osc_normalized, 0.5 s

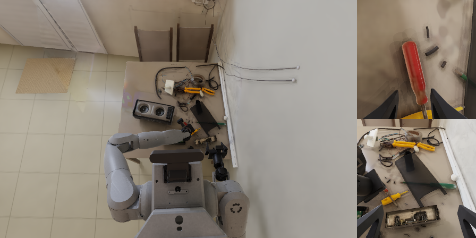R 297 -247 247, 92 1 -40, 1 -100 0, 89. L 468 -95 35, 48 -16 -87, 44 -81 39, 37. Camera 72 9 1413, 33 -2 -95, -2 -100 1

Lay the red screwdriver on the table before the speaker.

[0.000, 0.000, 0.000, 0.000, 0.000, 0.000, -0.98, 0.045, -0.008, -0.080, -0.002, -0.002, -0.001, 0.20]
